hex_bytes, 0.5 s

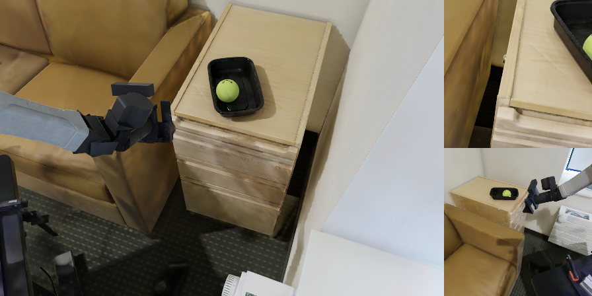R -159 727 568, 28 51 81, 96 -18 -22, 73. Camera 787, 0 82 57, 100 0 0

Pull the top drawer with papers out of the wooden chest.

7F98018038057ED805036
